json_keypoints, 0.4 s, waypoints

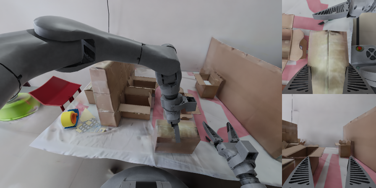R 432 -381 167, 100 -3 0, -3 -100 0, 119. L 398 -156 153, -2 -25 -97, -100 3 1, 111. Base. Camera 45 26 669, 79 0 -62, 1 -100 1
{"right": {"points": [311.8, -377.0, 166.9, 434.0, -311.6, 167.1, 429.5, -450.4, 166.5]}, "left": {"points": [400.8, -126.1, 269.3, 333.2, -154.5, 154.0, 463.7, -158.5, 152.4]}, "base": [0.0, 0.0, 0.000]}

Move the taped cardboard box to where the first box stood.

{"right": {"points": [312.1, -375.5, 167.7, 435.0, -310.7, 167.9, 428.9, -450.6, 166.9]}, "left": {"points": [399.4, -143.3, 256.5, 352.1, -172.7, 141.1, 442.0, -175.3, 140.0]}}
